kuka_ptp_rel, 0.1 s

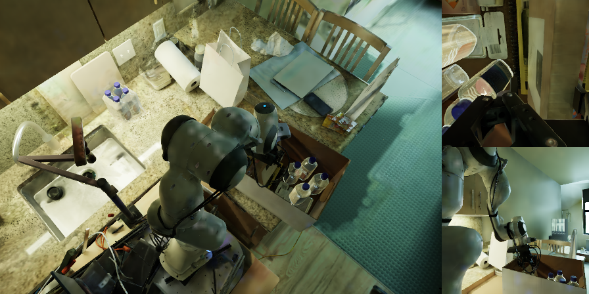R joints 20 6 -19 -144 -22 150 16, 468 -22 334, 3 -23 -97, -9 97 -23, 56. Camera -88 -205 1489, 35 30 -89, 66 -75 1

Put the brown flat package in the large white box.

PTP_REL {A1 -0.01, A2 -0.57, A3 0.01, A4 -0.06, A5 -0.04, A6 -0.53, A7 -0.13}
GRIP(56.5)
